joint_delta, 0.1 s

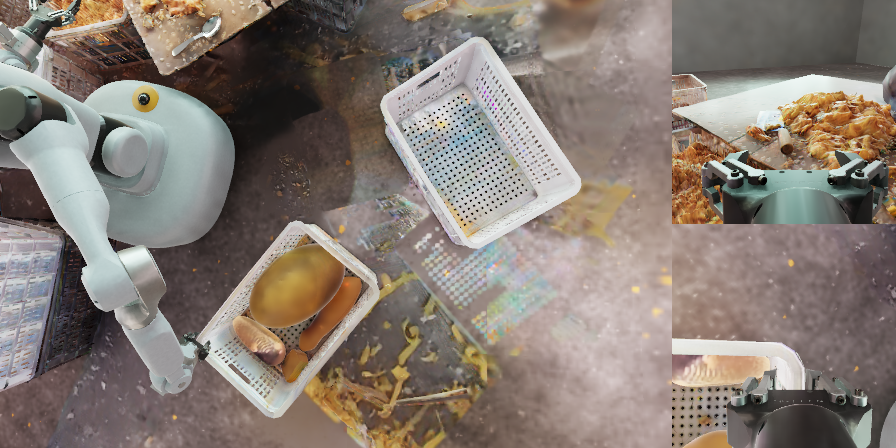R joints -158 42 -2 60 -97 -33 33, -509 -417 274, -4 21 -98, 38 91 17, 36. L joints 105 -79 -33 -128 -9 14 4, 416 201 438, 95 -15 -28, -15 -99 0, 102. Camera -41 -905 1438, -1 14 -99, 26 -96 -14

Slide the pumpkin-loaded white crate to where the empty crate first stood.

R500499502496503499497495
